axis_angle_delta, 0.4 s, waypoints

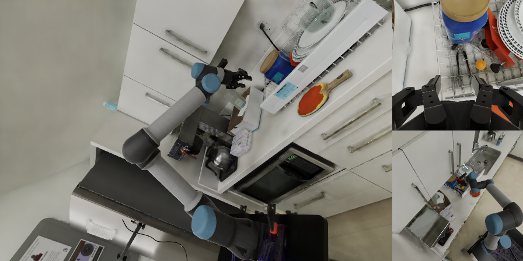R 704 -100 259, 40 6 -92, 8 -100 -4, 50. Camera -83 -782 539, 49 86 -15, 31 -33 -89

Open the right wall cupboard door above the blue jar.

position: -4.4 2.0 11.4; rotation: -0.14 -0.85 -0.51 20.4; gripper: 4.8
